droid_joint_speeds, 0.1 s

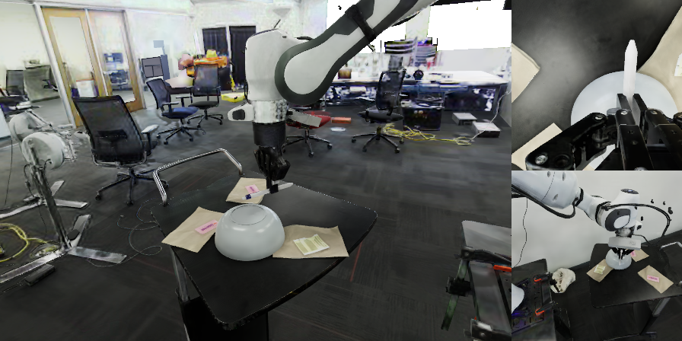R joints -40 34 39 -105 -27 129 -43, 632 -52 110, -3 1 -100, -81 59 3, 9. Camera 362 538 449, 43 -80 -41, -89 -45 -5

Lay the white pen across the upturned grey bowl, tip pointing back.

[0.26, 0.02, -0.13, 0.08, 0.07, -0.04, 0.80, 1.00]
